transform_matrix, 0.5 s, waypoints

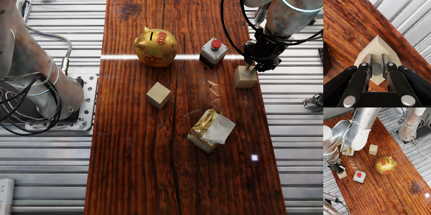R 664 98 73, 3 3 -100, 71 -71 0, 12. Camera 361 -312 725, -1 37 -93, 100 1 -1
matrix: 0.705 0.709 0.035 0.664 0.708 -0.705 0.035 0.098 0.049 0.000 -0.999 0.073; gripper: 0.012

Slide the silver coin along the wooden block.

matrix: 0.705 0.708 0.036 0.661 0.707 -0.706 0.036 0.095 0.050 0.000 -0.999 0.074
